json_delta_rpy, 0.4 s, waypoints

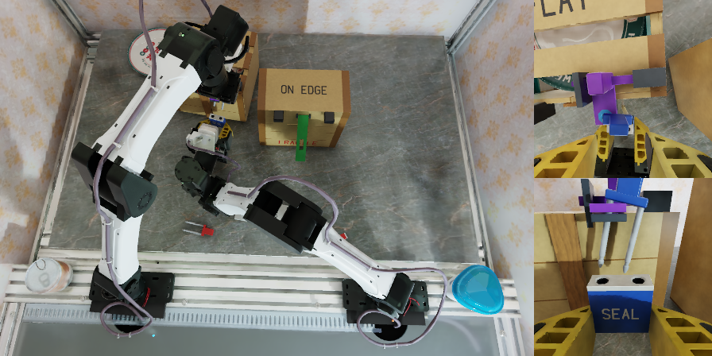R 410 120 76, 97 -24 0, -24 -97 -1, 38. L 438 101 193, 33 5 -94, -22 -97 -13, 37. Camera 10 -29 844, 32 2 -95, 3 -100 -1

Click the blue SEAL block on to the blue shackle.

{"right": {"position": {"x": 8.6, "y": 1.2, "z": -7.1}, "rotation": {"roll": 0.1, "pitch": 0.0, "yaw": 0.8}, "grip": 0.00}, "left": {"position": {"x": -1.0, "y": 0.8, "z": 1.1}, "rotation": {"roll": -1.0, "pitch": 0.5, "yaw": -1.4}, "grip": 0.38}}
